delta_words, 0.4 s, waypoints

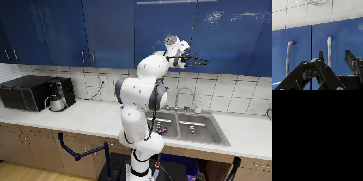R 350 212 1062, 44 51 74, -86 1 51, 44. Camera 1069, 0 40 92, 100 0 0

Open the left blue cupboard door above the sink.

R right 20 up 4 away 33 tipaway 1 cw 1 open 1
